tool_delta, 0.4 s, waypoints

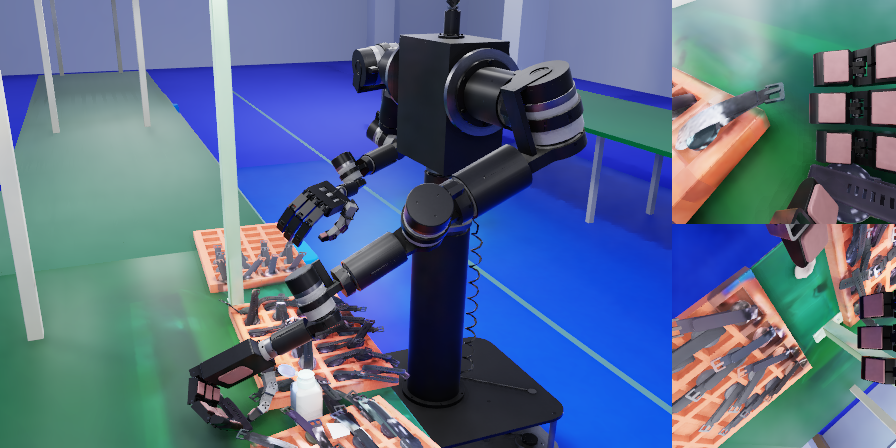R -76 782 2017, 13 64 -75, -96 -12 -26, 80, tips -30 89 162, -5 172 196, -9 197 172, -7 217 144. L -211 927 1252, -2 97 23, 76 -13 64, 27, tips -20 -100 156, -32 -126 144, -41 -144 119, -39 -161 93. Camera 945, 0 34 94, 100 0 0

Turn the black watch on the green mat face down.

R500500500500500500499t500500500i500500500m500500500r500500500 L496497499501500497499t500500499m500500500r500500500
